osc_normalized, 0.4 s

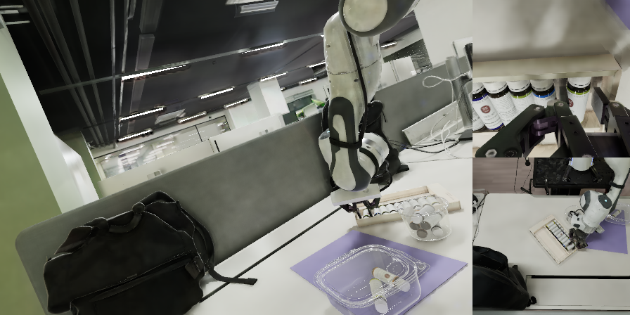R 641 -106 23, 19 -29 -94, 84 54 0, 27. Camera 41 584 413, 89 -45 -5, -44 -82 -36

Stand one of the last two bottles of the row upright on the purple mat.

[-0.005, 0.003, 0.036, -0.009, 0.002, 0.004, 1.00]
